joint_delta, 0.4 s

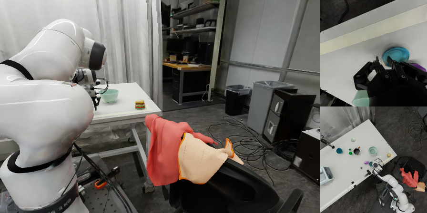R joints 53 59 20 -69 -27 135 27, 736 -314 24, 16 -10 -98, 59 81 1, 38. Camera -387 -27 456, 73 -58 -36, -62 -78 0

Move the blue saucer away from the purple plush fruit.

R494499490492494522502501
